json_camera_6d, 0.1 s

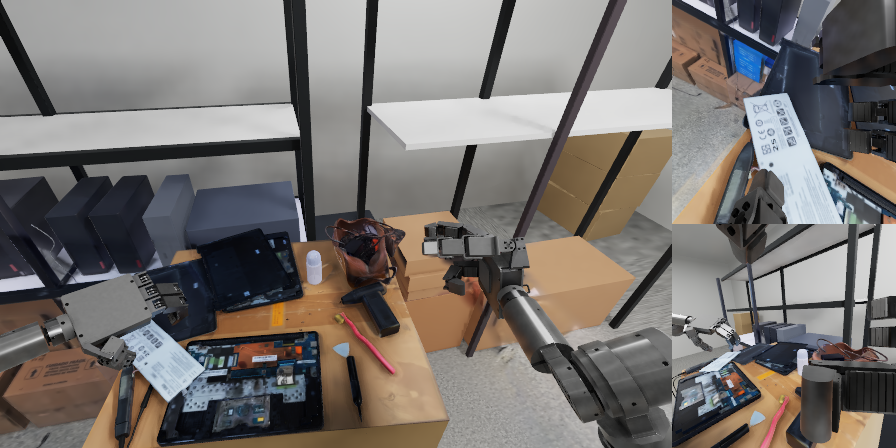R 177 50 588, -96 -18 23, -22 -10 -97, 124, tips -61 -28 152, -102 -168 146, -78 -190 142, -6 -90 64. L -381 217 643, -22 73 64, 34 -56 75, 80, tips -58 69 138, -74 156 130, -55 187 130, -11 105 33. Base. Camera 646, 0 -81 -58
{"right": {"position": [0.177, 0.050, 0.588], "rotation": [-0.196, 0.979, -0.053, -0.218, -0.096, -0.971], "gripper": 0.124, "thumb": [-0.061, -0.028, 0.152], "index": [-0.102, -0.168, 0.146], "middle": [-0.078, -0.190, 0.142], "ring": [-0.006, -0.090, 0.064]}, "left": {"position": [-0.381, 0.217, 0.643], "rotation": [-0.916, -0.380, 0.126, 0.337, -0.563, 0.754], "gripper": 0.080, "thumb": [-0.058, 0.069, 0.138], "index": [-0.074, 0.156, 0.130], "middle": [-0.055, 0.187, 0.130], "ring": [-0.011, 0.105, 0.033]}, "base": [0.000, 0.000, 0.000]}

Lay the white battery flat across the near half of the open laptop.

{"right": {"position": [0.178, 0.050, 0.588], "rotation": [-0.197, 0.979, -0.052, -0.218, -0.096, -0.971], "gripper": 0.124, "thumb": [-0.060, -0.028, 0.152], "index": [-0.102, -0.169, 0.146], "middle": [-0.079, -0.190, 0.142], "ring": [-0.006, -0.090, 0.064]}, "left": {"position": [-0.382, 0.222, 0.646], "rotation": [-0.920, -0.364, 0.144, 0.339, -0.559, 0.757], "gripper": 0.084, "thumb": [-0.058, 0.069, 0.138], "index": [-0.074, 0.156, 0.130], "middle": [-0.055, 0.187, 0.130], "ring": [-0.011, 0.105, 0.032]}, "base": [0.000, 0.000, 0.000]}
